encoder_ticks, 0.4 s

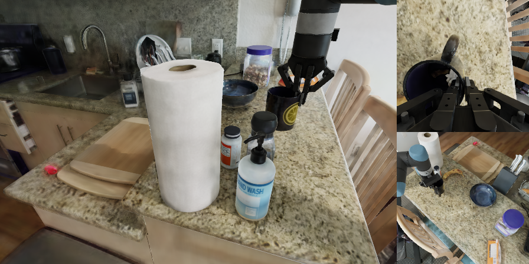R joints -178 -79 108 -119 -90 62, 520 151 154, 0 0 -100, -86 -50 0, 6. Camera 163 613 386, 77 -37 -53, -45 -89 -3
21,1152,3276,694,1023,2749,6

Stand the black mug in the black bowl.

-11,1317,3008,795,1023,2717,0
